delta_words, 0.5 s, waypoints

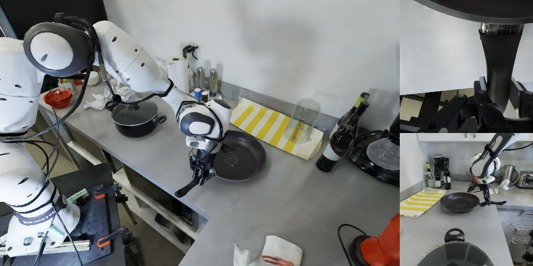R -8 704 492, -24 94 -25, 71 0 -70, 26. Camera 770, 0 67 74, 100 0 0

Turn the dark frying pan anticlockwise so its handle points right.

R right 100 near 55 ccw 29 close 26
